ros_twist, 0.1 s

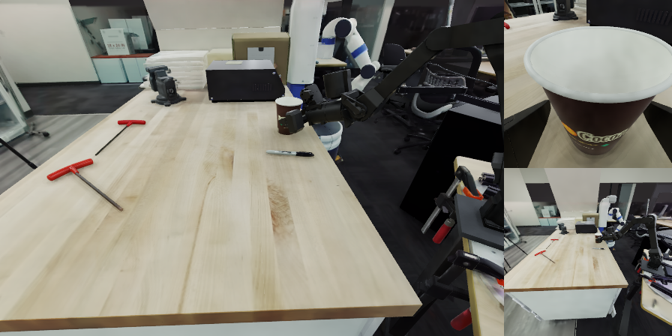R 540 -119 54, 91 -20 -36, -21 -98 0, 86. Camera 255 547 334, 46 -69 -56, -84 -55 -1

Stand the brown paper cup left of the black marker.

twist: {linear: {x: 0.010, y: 0.003, z: -0.005}, angular: {x: 0.00, y: 0.00, z: 0.00}}
gripper: {position: 0.086}
